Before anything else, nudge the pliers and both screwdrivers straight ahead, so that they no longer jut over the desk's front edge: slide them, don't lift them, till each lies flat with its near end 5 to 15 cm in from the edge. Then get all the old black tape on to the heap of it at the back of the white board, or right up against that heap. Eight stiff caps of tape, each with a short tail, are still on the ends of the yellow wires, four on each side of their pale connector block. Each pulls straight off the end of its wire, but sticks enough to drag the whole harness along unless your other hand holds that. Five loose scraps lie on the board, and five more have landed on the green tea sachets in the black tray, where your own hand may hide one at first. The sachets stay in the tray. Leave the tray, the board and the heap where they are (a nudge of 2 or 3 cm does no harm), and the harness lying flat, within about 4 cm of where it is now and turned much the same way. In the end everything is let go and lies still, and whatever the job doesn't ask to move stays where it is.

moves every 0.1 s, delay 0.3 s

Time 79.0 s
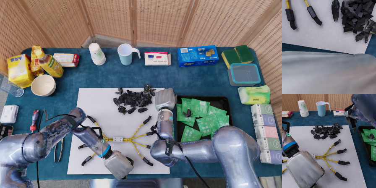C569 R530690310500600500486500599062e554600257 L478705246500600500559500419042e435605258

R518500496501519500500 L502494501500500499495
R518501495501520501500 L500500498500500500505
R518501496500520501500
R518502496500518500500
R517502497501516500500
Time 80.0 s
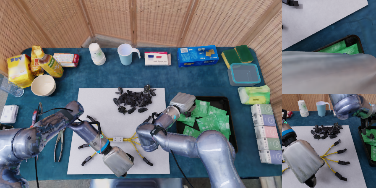C569 R547691305501600500547500588062e546608255 L479696249500600500559500419042e435598259

R507502499500506500500
R506502499500505500500
R506501498500505500500
R504501498500504500500
R501500499
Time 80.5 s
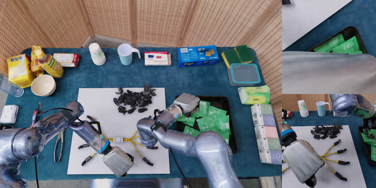C569 R551692305500600500556500583062e545609255 L479696249500600500559500419042e435598259

hold
hold
hold
hold
R507505500 L501497514500493499500
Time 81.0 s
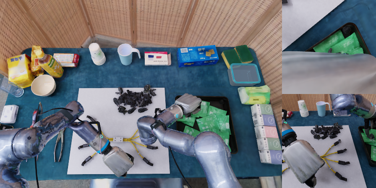C569 R552692304500600500559500581062e545610255 L479696249500600500559500419042e434598259

R515510500 L501495529501487499500
R512508500 L501496524501490499500
R507511501 L501496522501489498500
R506516502 L501495529501484498500
R506513500 L500497524502488499500
R503510500 L501497523502488499500
R501510502 L501497528501484498500
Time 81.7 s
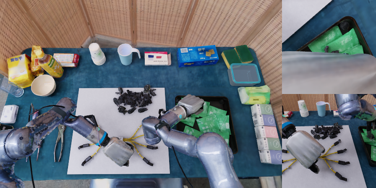C569 R557696304500600500559500581062e547612254 L479694261502600502573500431042e430598259

R500510500500499501495 L500497536502480498500
R500506501501499500495 L500498534503481499500
R501503501501500500489 L501499532503481499500
R500502500500500500489 L501499532502480499500
R501501501500500500489 L500500532502480499500
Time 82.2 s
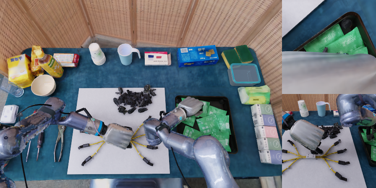C569 R558701304500600500559500581060e546616253 L480693276503600506589500454042e424596258

R500501501500500500489 L500500533503481499500
R500493500500500500489 L500500531503480500500
R500484500500500500489 L500500531502480500500
R495474503501500500489 L500500531502480500500
R488469505501499500495 L499501532502480500500
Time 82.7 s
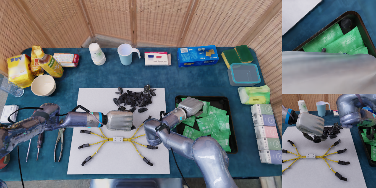C569 R558702304500600500559500581041e546616252 L481693292502599513599500486042e419595257

R491481504500499500489 L500501531501480499500
R497494502500500500495 L500501532502480500500
R500500499500501501495 L501502529501480500500
R500500500500500501495 L501503529500480500500
R500500500500500500505 L501505531500480499500
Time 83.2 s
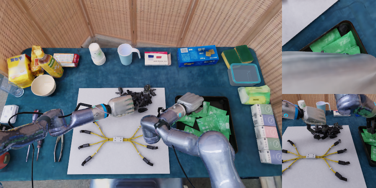C569 R555692305500600500558499581037e547610255 L481692309496598519598500520042e416596256

L502506532499479498500
L502506532500479499500
L504506533500480499500
L502505521500487499500
L502508520501490500500
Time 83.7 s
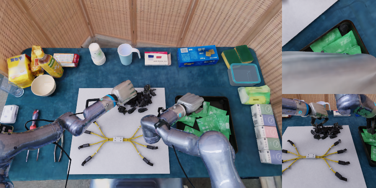C569 R555692305500600500559500581037e547610255 L481694326487597521586501552042e420604256

L501514526501488501500
L502509517500492500500
L502511504
L500515503
L499512501500500501518
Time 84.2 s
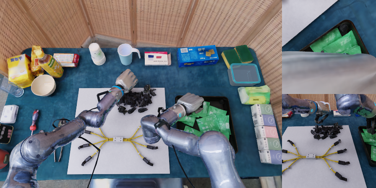C569 R555692305500600500559500581037e547610255 L482697340482596519571500570042e436610257

L499505499500501501518
L499499500500500500508
L498499500
L499491500500499499520
L500485501500500500520
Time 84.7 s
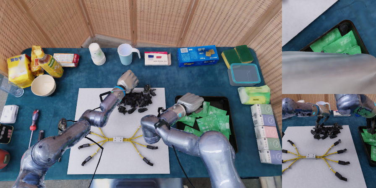C569 R555692305500600500559500581037e547610255 L483701341482597518571500571047e439614255

L499486503501499499511
L497490500
L496492496
L495492498
L495493499
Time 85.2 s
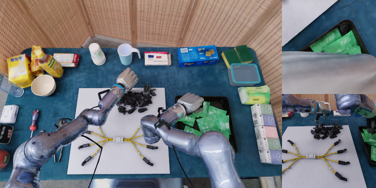C569 R555692305500600500559500581037e547610255 L482697341482597518571500571064e438610257

L496494499
L497494499
L497494499
L498495499
L498497500
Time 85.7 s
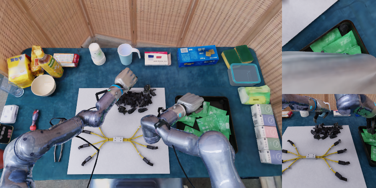C569 R555692305500600500559500581037e547610255 L481693339482597518571500571064e435605258

hold
hold
hold
hold
R488499505498493499500 L489500489499499499495
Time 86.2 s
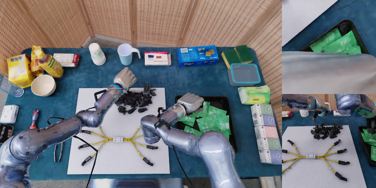C569 R555692305500600500559500581037e547610255 L480692338482597518571500571064e433603259

R475498511496487498500 L479500478497498498495
R479499509498490499500 L481500485498498499500
R482501508498490499500 L482500487499497498495
R479501509496486497500 L479501479498497497495
R480501508497489499500 L481502483498497498493
R483501507498489498500 L481501484498497498489
R481501508497486497500 L478503478497497496490
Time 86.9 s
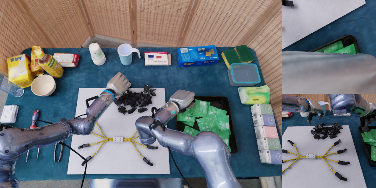C569 R546691309504600495543503590037e543609255 L472692330485598514569500573062e425599258

R482502506498489498500 L482504483498497497500
R483503506498489498500 L482503484498497498491
R480503508497486496500 L479503478497497496495
R483502507498489497500 L481504483498497497500
R483503507498489498500 L482504484498497498496
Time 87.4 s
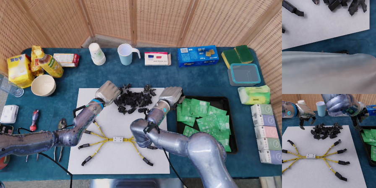C569 R537692313510599492524506597037e540608255 L463693320489599509565500576044e415597256

R481503509497486496500 L480505478497497497495
R484502507498489497500 L481505483498497498500
R483503507499489498500 L482505483499498497500
R479504509498486496500 L480506479498497496500
R482504506498489497500 L482507483498497498500
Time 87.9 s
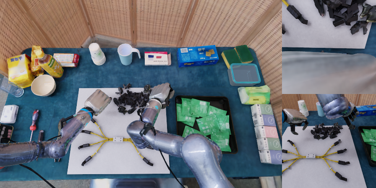C569 R529693316518598490504509599037e538608255 L454695311493600504561501579037e406597252

R483509506499490498500 L484506484499498498500
R483513508499487496500 L480508479498498497500
R484512505499489497500 L481508482498498498500
R493512502500495499500 L493503493
R498514502500497499500
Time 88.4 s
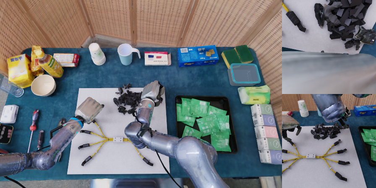C569 R519696320526596492482513598037e535609254 L444699301499600501557500582037e397599245

R499511500499499500518
R500504500500500500518
R501499500500500500509
R500499499500500500505
R500491500500500500520
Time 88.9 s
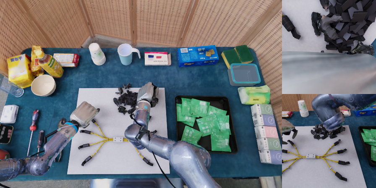C569 R516701321528596494474514596037e532613252 L441700297500600500556500583037e393600242

R500485500500500500519
R500487501500500500510
R500491497
R501492494
R501492495
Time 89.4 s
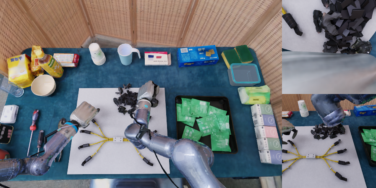C569 R516697322529596494474514596059e534610253 L441700297500600500556500583036e393600242

R501493496
R500494496
R500494497
R500494497
R500495497
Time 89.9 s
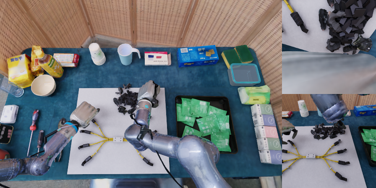C569 R517693320529595494474514596059e536607255 L441700297500600500556500583036e393600242

R500498498
hold
hold
hold
R489500489500495502495
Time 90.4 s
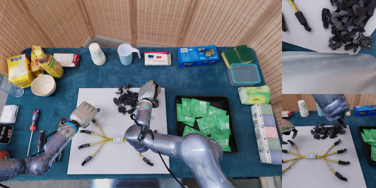C569 R517691319529595494474514596059e537605255 L441700297500600500556500583036e393600242

R479500478501489504495
R475501473500484504489
R477501473500483503495
R487501484500489501492
R487503484500489502489
R481502480500485504489
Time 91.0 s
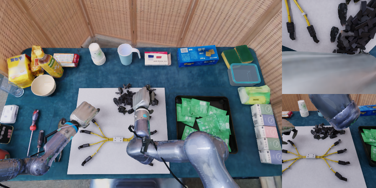C569 R508691310524597499458511590053e540603256 L441700297500600500556500583036e393600242

R477504474499482504489
R478505475499482504489
R479506475499482504489
R480507475498481504489
R479507475498481504489
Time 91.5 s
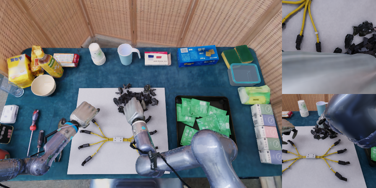C569 R498692300517599504436508577032e544603257 L441700297500600500556500583036e393600242

R480507476498482503493
R479508475497482503500
R478508475497482503500
R479509476497483503500
R482510480498486502500
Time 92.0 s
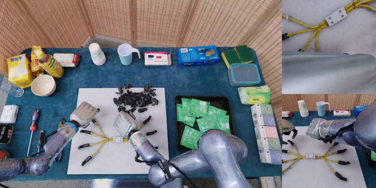C569 R486695288507600505414503552012e550604256 L441700297500600500556500583036e393600242

R487509484499489501500
R489509487498491501500
R492510490498493501500
R494510492499494500500
R495508493500495500500
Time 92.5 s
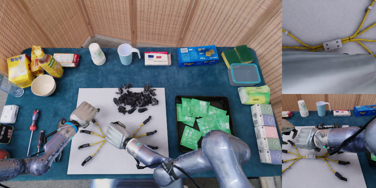C569 R477698278501600502405501530011e552606256 L441700297500600500556500583036e393600242

R496506495500496500500
R499507497
R500508499
R501507499
R501507499
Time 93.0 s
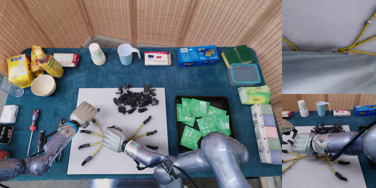C569 R473702274500600500402500520011e553609255 L441700297500600500556500583036e393600242

R501508500
R501506499
R501503499
R501502499
R501502499
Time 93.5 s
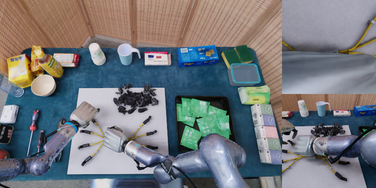C569 R473704274500600500402499520011e552612254 L441700297500600500556500583036e393600242

R501502499
R501502499
R501502499
R501502499
R501502499 L500508500
R501502499 L499516501
R501502499 L499516500
R501502499 L499513499
R501502499 L500509499500500500495
R501502499 L499507499500500501495
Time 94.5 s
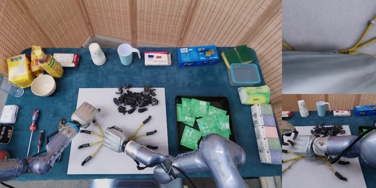C569 R473705274499600501402499520011e552612254 L441704298500600500556500583036e394603242

R501502499 L499504500500500501489
R501502499 L499502501500500500489
R501502499 L499501501500500500489
R501502499 L499501500500500500491
R501502499 L493501504500500500493
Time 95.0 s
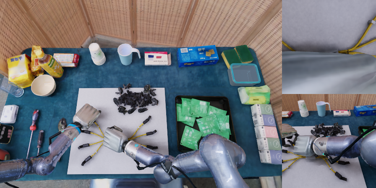C569 R473705274499600501402499520011e552612254 L441707298500600500556500583023e395607241

R501502499 L486500509500500501495
R501502498 L479499513500500502495
R501502498 L477497515500500501495
R501502498 L484488510500500501505
R501502498 L492479506
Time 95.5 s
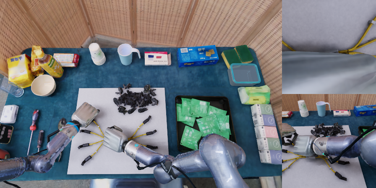C569 R473705274499600501402499520011e552612254 L438707300501600500556500583014e394606241

R501502498 L499475503
R501502498 L498475503
R501502498 L498485502
R501502498 L499496501
R501502498
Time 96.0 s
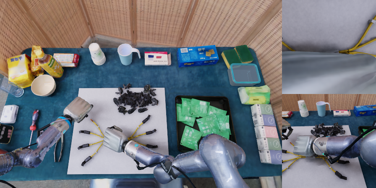C569 R473705274499600501402499520011e552612254 L433700303500600499556501583014e392599241

R501502498
R501502498
R501502498
R501502498
R501502498
R501502498 L515498504
R501502498 L529496507
R501502498 L538494509500499499500
R501502498 L535496510
R501502498 L522498506
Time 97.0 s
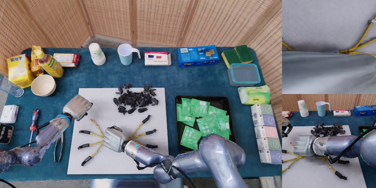C569 R473705274499600501402499520011e552612254 L436696305499600500556501583014e393595243

R501502498 L522499505500498499500
R501502498 L527499508
R501502498 L524498506
R501502498 L522499507
R501502498 L527500510501498500500
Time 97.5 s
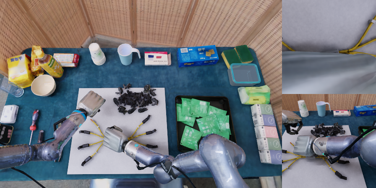C569 R473705274499600501402499520011e552612254 L451695308499600499555501584014e403596250

R501502498 L523499506
R501502498 L521500506
R501502498 L527501510500498501500
R501502498 L524500506
R501502498 L523501506
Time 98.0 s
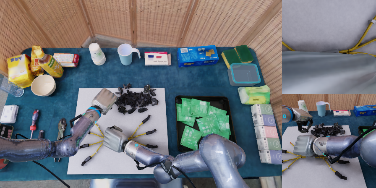C569 R473705274499600501402499520011e552612254 L463695312500600500554500584014e414597255

R501502498 L526502510500498500500
R501502498 L524500505
R501502498 L522503504
R501502498 L527505509500498500500
R501502498 L524502505
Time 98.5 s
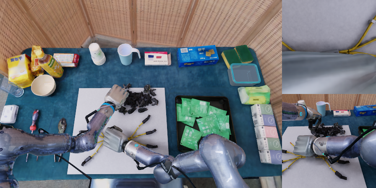C569 R473705274499600501402499520011e552612254 L476695315500600500552500585014e426599258

R501502498 L521506503
R501502498 L523510508
R501502498 L522513504
R501502498 L511514500
R501502498 L502509501500499500518
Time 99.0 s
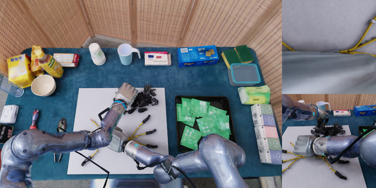C569 R473705274499600501402499520011e552612254 L487698319500600500550500586014e436603259

R501502498 L501503500500499500518
R501502498 L500499500500499500509
R501502498 L500498501
R501502498 L500490500500500500520
R501502498 L499482501501500500520
